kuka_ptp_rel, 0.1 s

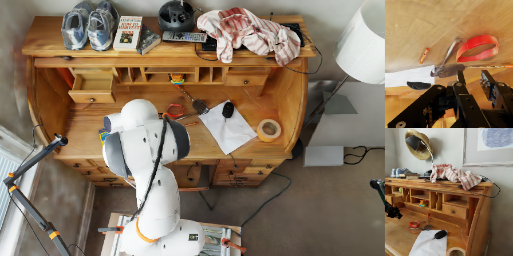R joints 6 24 19 -127 -88 130 146, 573 125 107, 54 -50 -68, 74 66 10, 28. Camera -31 -91 1218, 45 5 -89, 11 -99 0

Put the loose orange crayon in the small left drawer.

PTP_REL {A1 -0.16, A2 0.88, A3 -0.40, A4 0.75, A5 0.60, A6 -1.10, A7 0.09}
GRIP(28.0)
